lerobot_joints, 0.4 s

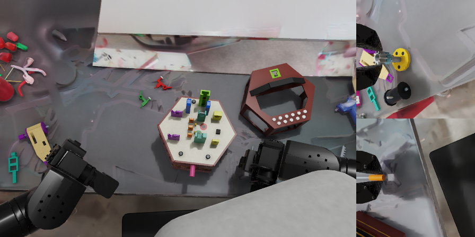R joints -44 -51 91 -115 53 6 70, 284 -162 13, 11 -4 -99, 34 94 0, 11. L joints -18 67 -66 -119 -72 34 -75, 344 375 68, 31 39 -86, -81 59 -3, 25. Camera 151 56 914, 31 -2 -95, -5 -100 0
{"right_j1.pos": -44.0, "right_j2.pos": -51.1, "right_j3.pos": 90.9, "right_j4.pos": -114.7, "right_j5.pos": 53.4, "right_j6.pos": 5.6, "right_j7.pos": 70.1, "right_grip.pos": 12, "left_j1.pos": -17.9, "left_j2.pos": 66.6, "left_j3.pos": -65.6, "left_j4.pos": -119.5, "left_j5.pos": -71.5, "left_j6.pos": 33.5, "left_j7.pos": -75.5, "left_grip.pos": 28}

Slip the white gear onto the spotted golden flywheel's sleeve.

{"right_j1.pos": -44.0, "right_j2.pos": -51.1, "right_j3.pos": 90.9, "right_j4.pos": -114.7, "right_j5.pos": 53.4, "right_j6.pos": 5.6, "right_j7.pos": 70.1, "right_grip.pos": 0, "left_j1.pos": -17.6, "left_j2.pos": 65.5, "left_j3.pos": -65.9, "left_j4.pos": -117.8, "left_j5.pos": -71.8, "left_j6.pos": 33.6, "left_j7.pos": -74.7, "left_grip.pos": 0}
